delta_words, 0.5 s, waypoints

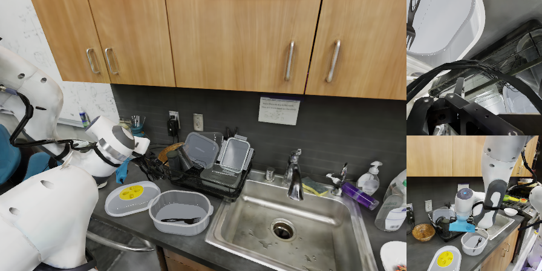R -199 521 670, 49 82 29, -38 -9 92, 89. Camera 697, -3 47 88, 100 6 0

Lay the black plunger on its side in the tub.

R left 21 up 34 away 64 tipaway 3 ccw 21 tipright 12 close 1
